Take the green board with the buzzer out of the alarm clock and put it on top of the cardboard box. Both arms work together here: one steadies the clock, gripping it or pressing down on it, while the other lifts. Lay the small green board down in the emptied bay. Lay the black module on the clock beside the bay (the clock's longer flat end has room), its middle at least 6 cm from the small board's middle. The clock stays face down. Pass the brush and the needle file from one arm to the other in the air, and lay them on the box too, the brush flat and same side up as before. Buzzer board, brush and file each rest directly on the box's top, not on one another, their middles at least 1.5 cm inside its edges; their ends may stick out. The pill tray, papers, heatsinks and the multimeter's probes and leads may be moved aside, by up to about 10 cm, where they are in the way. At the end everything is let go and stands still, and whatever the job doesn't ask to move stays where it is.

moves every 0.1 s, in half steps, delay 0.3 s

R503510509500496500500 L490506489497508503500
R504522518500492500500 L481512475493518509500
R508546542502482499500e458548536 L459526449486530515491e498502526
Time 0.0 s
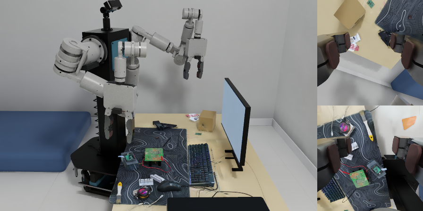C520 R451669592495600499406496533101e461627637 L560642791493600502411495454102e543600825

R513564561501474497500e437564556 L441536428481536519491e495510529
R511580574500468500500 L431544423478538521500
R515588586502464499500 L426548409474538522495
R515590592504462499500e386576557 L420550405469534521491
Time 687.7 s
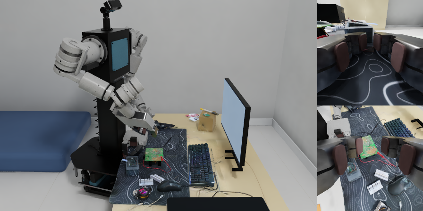C520 R488675622527567570592503461050e463623622 L454735662488511401401502512025e439667824

hold
hold
hold
hold
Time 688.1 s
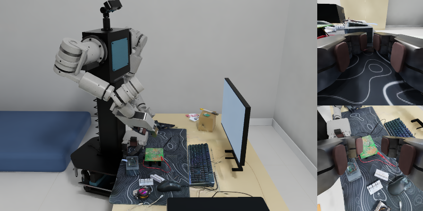C520 R488675622527567570592503461050e463623622 L454735662488511401401502512024e439667824

hold
hold
hold
hold
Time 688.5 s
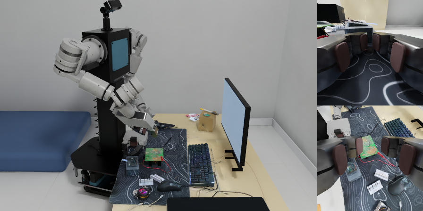C520 R488675622527567570592503461050e463623622 L454735662488511401401502512024e439667824

hold
hold
hold
hold
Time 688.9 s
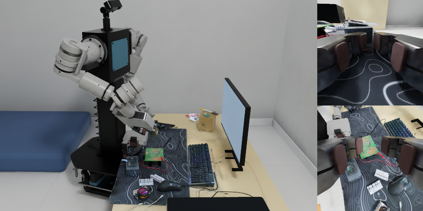C520 R488675622527567570592503461050e463623622 L454735662488511401401502512025e439667824

hold
hold
hold
hold
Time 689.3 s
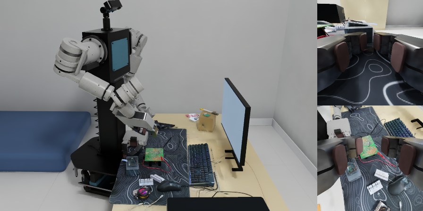C520 R488675622527567570592503461050e463623622 L454735662488511401401502512024e439667824

hold
hold
hold
hold
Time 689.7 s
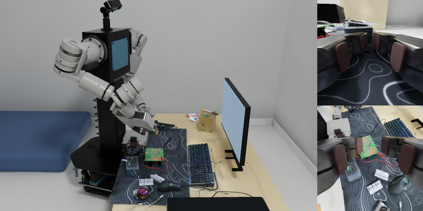C520 R488675622527567570592503461050e463623622 L454735662488511401401502512024e439667824

hold
hold
hold
hold
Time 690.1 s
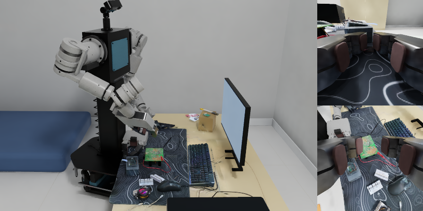C520 R488675622527567570592503461050e463623622 L454735662488511401401502512025e439667824

hold
hold
hold
hold
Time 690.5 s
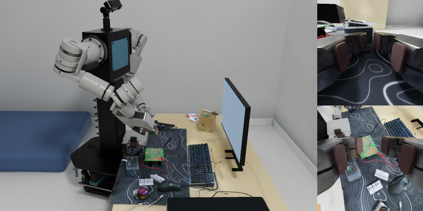C520 R488675622527567570592503461050e463623622 L454735662488511401401502512025e439667824

hold
hold
hold
hold
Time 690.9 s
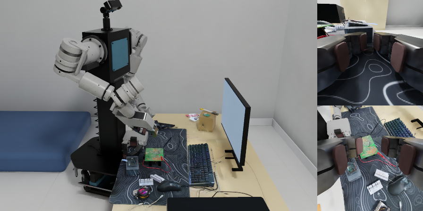C520 R488675622527567570592503461050e463623622 L454735662488511401401502512024e439667824

hold
hold
hold
hold
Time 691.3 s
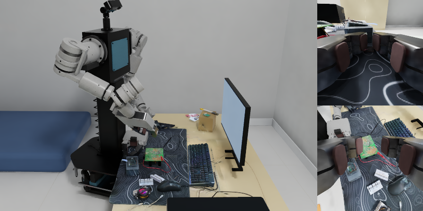C520 R488675622527567570592503461050e463623622 L454735662488511401401502512024e439667824

hold
hold
hold
hold
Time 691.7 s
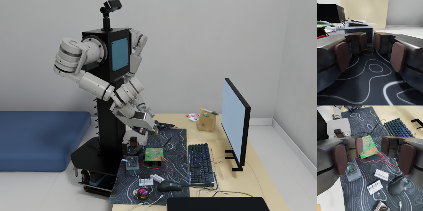C520 R488675622527567570592503461050e463623622 L454735662488511401401502512025e439667824

hold
hold
hold
hold
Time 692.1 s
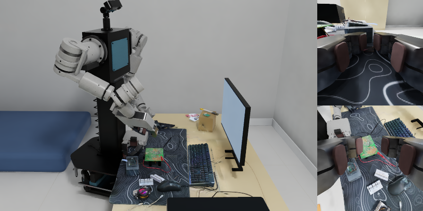C520 R488675622527567570592503461050e463623622 L454735662488511401401502512025e439667824

hold
hold
hold
hold
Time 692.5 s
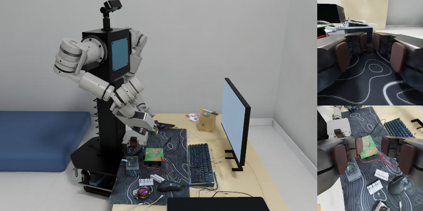C520 R488675622527567570592503461050e463623622 L454735662488511401401502512024e439667824

hold
hold
hold
hold
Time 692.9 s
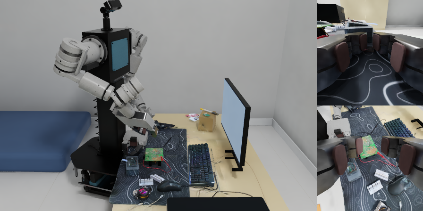C520 R488675622527567570592503461050e463623622 L454735662488511401401502512025e439667824

hold
hold
hold
hold
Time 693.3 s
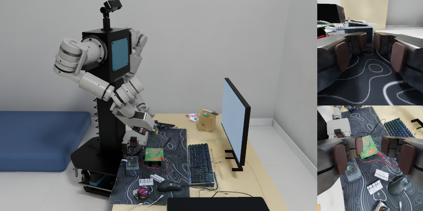C520 R488675622527567570592503461050e463623622 L454735662488511401401502512025e439667824

hold
hold
hold
hold
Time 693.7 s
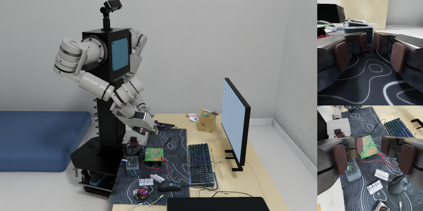C520 R488675622527567570592503461050e463623622 L454735662488511401401502512024e439667824

hold
hold
hold
hold
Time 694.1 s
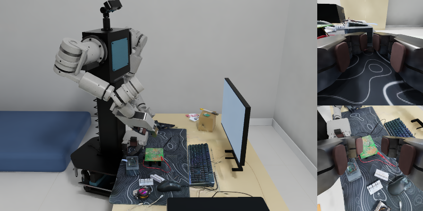C520 R488675622527567570592503461050e463623622 L454735662488511401401502512024e439667824

hold
hold
hold
hold
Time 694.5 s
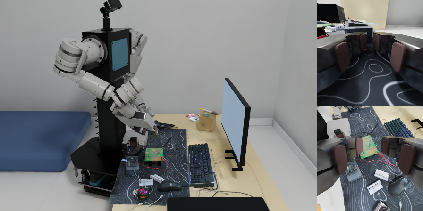C520 R488675622527567570592503461050e463623622 L454735662488511401401502512025e439667824

hold
hold
hold
hold
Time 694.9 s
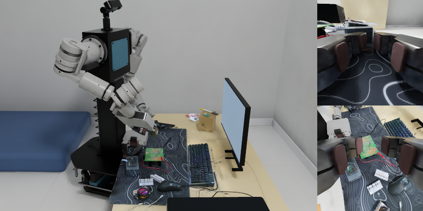C520 R488675622527567570592503461050e463623622 L454735662488511401401502512025e439667824

hold
hold
hold
hold
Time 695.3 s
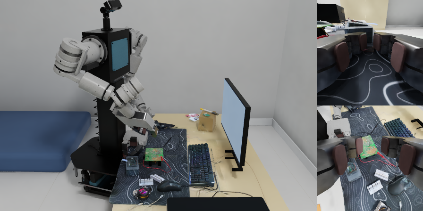C520 R488675622527567570592503461050e463623622 L454735662488511401401502512024e439667824

hold
hold
hold
hold
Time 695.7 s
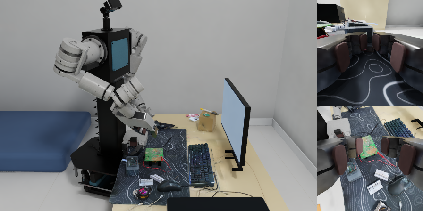C520 R488675622527567570592503461050e463623622 L454735662488511401401502512024e439667824

hold
hold
hold
hold
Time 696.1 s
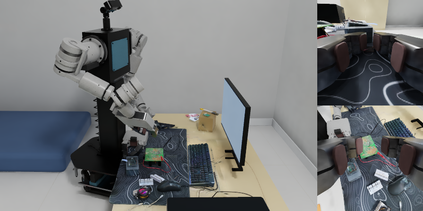C520 R488675622527567570592503461050e463623622 L454735662488511401401502512025e439667824

hold
hold
hold
hold
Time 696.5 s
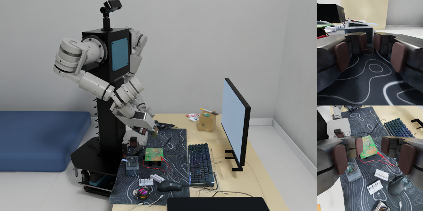C520 R488675622527567570592503461050e463623622 L454735662488511401401502512025e439667824

hold
hold
hold
hold
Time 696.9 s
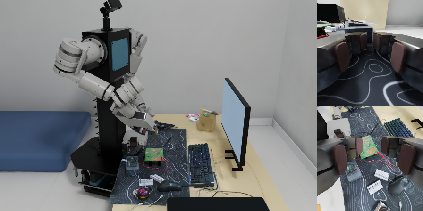C520 R488675622527567570592503461050e463623622 L454735662488511401401502512024e439667824

hold
hold
hold
hold
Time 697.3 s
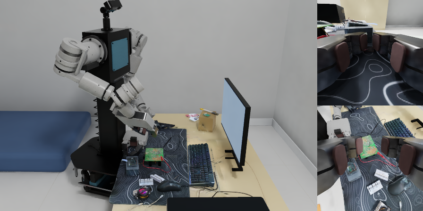C520 R488675622527567570592503461050e463623622 L454735662488511401401502512024e439667824

hold
hold
hold
hold
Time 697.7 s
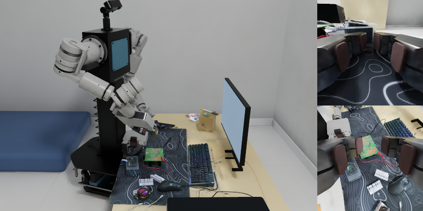C520 R488675622527567570592503461050e463623622 L454735662488511401401502512025e439667824

hold
hold
hold
hold
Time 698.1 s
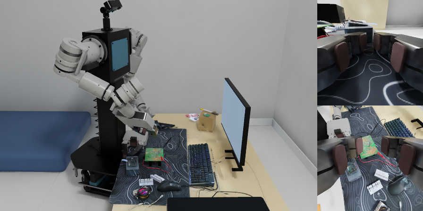C520 R488675622527567570592503461050e463623622 L454735662488511401401502512025e439667824

hold
hold
hold
hold
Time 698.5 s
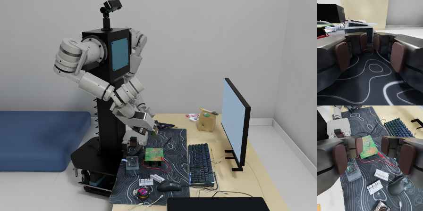C520 R488675622527567570592503461050e463623622 L454735662488511401401502512024e439667824

hold
hold
hold
hold
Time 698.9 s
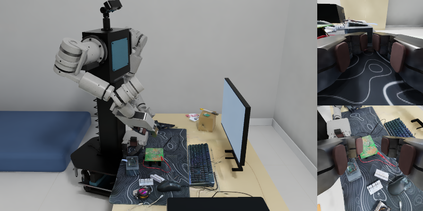C520 R488675622527567570592503461050e463623622 L454735662488511401401502512024e439667824

hold
hold
hold
hold
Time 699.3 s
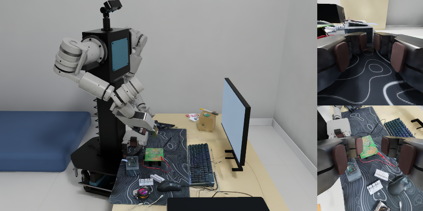C520 R488675622527567570592503461050e463623622 L454735662488511401401502512025e439667824

hold
hold
hold
hold
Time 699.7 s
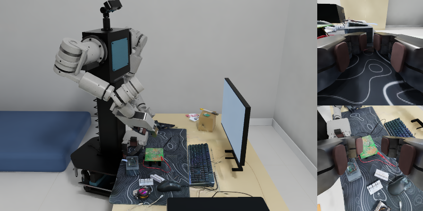C520 R488675622527567570592503461050e463623622 L454735662488511401401502512025e439667824

hold
hold
hold
hold
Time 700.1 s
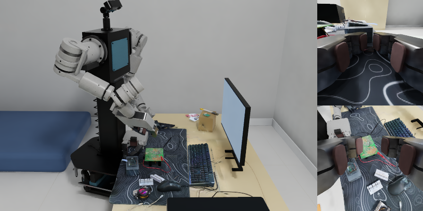C520 R488675622527567570592503461050e463623622 L454735662488511401401502512024e439667824

hold
hold
hold
hold
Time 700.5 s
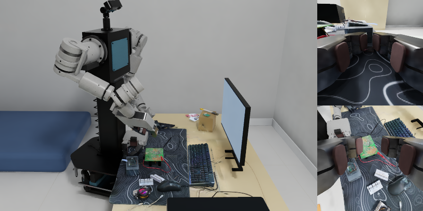C520 R488675622527567570592503461050e463623622 L454735662488511401401502512024e439667824

hold
hold
hold
hold
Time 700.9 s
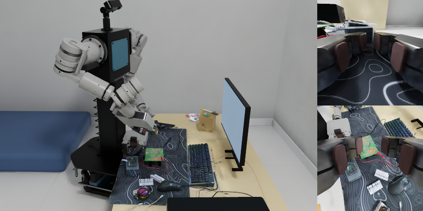C520 R488675622527567570592503461050e463623622 L454735662488511401401502512025e439667824

hold
hold
hold
hold
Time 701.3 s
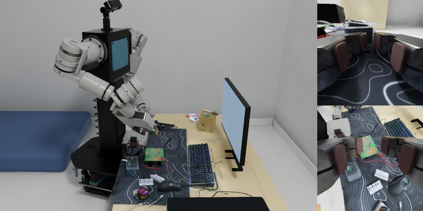C520 R488675622527567570592503461050e463623622 L454735662488511401401502512025e439667824

hold
hold
hold
hold
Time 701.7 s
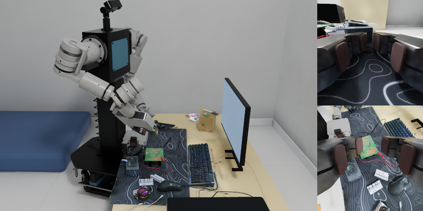C520 R488675622527567570592503461050e463623622 L454735662488511401401502512024e439667824

hold
hold
hold
hold
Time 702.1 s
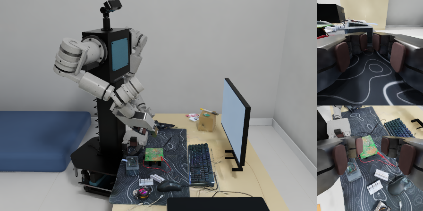C520 R488675622527567570592503461050e463623622 L454735662488511401401502512024e439667824

L500498500500500500511
L500498500500500500509
L500498500502502499507
L501500502506502498500
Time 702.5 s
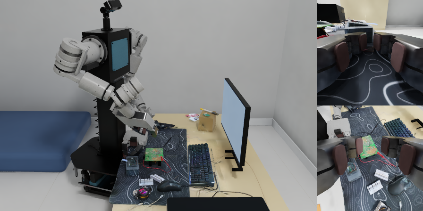C520 R488675622527567570592503461050e463623622 L454735662488511401401502512029e439667824

L501498502508502497505
L497498503508502497505
L496500501
L496502501
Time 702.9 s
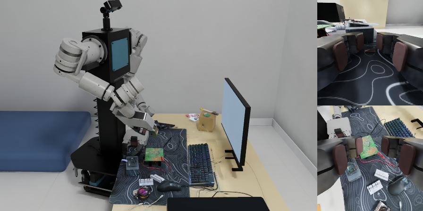C520 R488675622527567570592503461050e463623622 L454735662488514402401503513041e440667826

L500502500
L500504500
L502504499
hold
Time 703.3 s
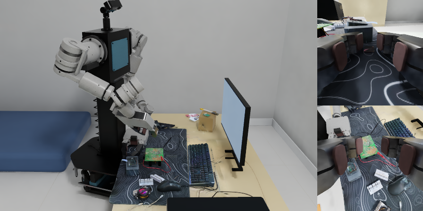C520 R488675622527567570592503461050e463623622 L454736662487517402401503513043e440667828

hold
hold
hold
hold
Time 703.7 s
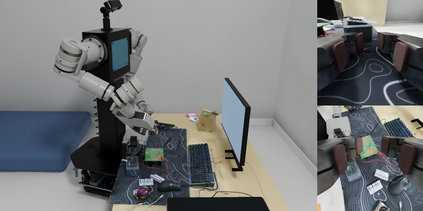C520 R488675622527567570592503461050e463623622 L454736662487517402401503514043e440667828

hold
L499500504
L502500506
L499500504
L495500504
L493500505498502501500
L492500503496502501500
L494502502496502501500
L494502502
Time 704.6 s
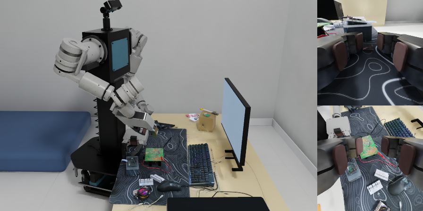C520 R488675622527567570592503461050e463623622 L453736663487516402401503514043e440667828

L496502501496502501500
L494500502
L496502501496500501500
L494500502494502500500
